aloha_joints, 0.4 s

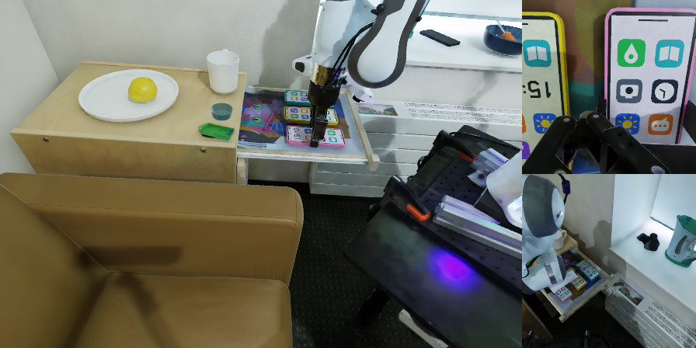R joints -5 37 6 -138 -28 173 -17, 446 56 -23, -2 1 -100, -67 74 2, 73. Camera 99 624 490, 47 -51 -72, -69 -72 6
[-0.092, 0.638, 0.110, -2.409, -0.484, 3.023, -0.290, 0.82]

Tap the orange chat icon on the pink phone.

[-0.113, 0.601, 0.133, -2.428, -0.475, 3.000, -0.298, 0.99]
